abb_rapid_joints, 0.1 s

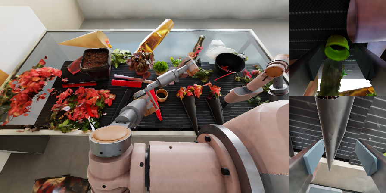R joints 133 -89 -119 -102 30 138 31, 324 -173 125, -1 0 -100, 23 -97 0, 51. L joints -128 -97 149 -67 -13 82 122, 603 100 24, 33 -1 -94, 1 100 -1, 46. Camera 8 320 757, 50 2 -87, 2 -100 -1
T_ROB_R: MoveAbsJ [132.9,-89.5,-119.0,-102.4,30.0,137.7,31.5], vmax, fine, tool0;
T_ROB_R: g_MoveTo 50.8;
T_ROB_L: MoveAbsJ [-128.0,-97.3,149.5,-66.9,-12.8,82.4,122.4], vmax, fine, tool0;
T_ROB_L: g_MoveTo 46.0;

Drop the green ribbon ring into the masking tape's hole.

T_ROB_R: g_MoveTo 49.9;
T_ROB_L: MoveAbsJ [-127.9,-97.3,149.6,-66.3,-12.7,81.7,122.7], vmax, fine, tool0;
T_ROB_L: g_MoveTo 43.6;
